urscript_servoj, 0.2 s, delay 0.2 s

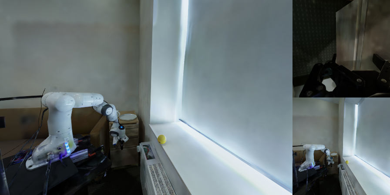R joints 8 94 12 -69 57 176 -14, 591 172 33, 21 30 -93, 58 73 36, 89. Camera -115 -781 835, 78 61 -13, 61 -79 0
servoj([0.1375, 1.6432, 0.2131, -1.2072, 0.9868, 3.0740, -0.2498])
rq_move(0)

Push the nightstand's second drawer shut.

servoj([0.1282, 1.6315, 0.2218, -1.2093, 0.9898, 3.0808, -0.2633])
